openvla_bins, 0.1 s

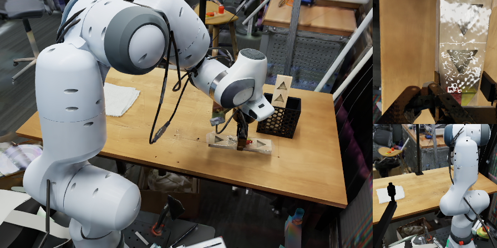R 185 62 1055, 1 73 68, 15 -67 72, 54. Camera 805, 1 -75 -66

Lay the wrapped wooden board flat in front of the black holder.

139 128 130 128 131 130 41
